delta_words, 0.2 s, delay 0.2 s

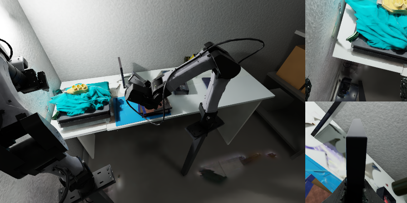R -53 485 592, -24 26 94, 65 -67 35, 14. L -434 355 392, -23 88 42, 88 1 48, 94. Camera 669, 0 72 70, 100 0 0

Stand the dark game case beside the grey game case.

R left 27 up 24 away 41 tipaway 2 cw 3 tipleft 27 close 14 L right 0
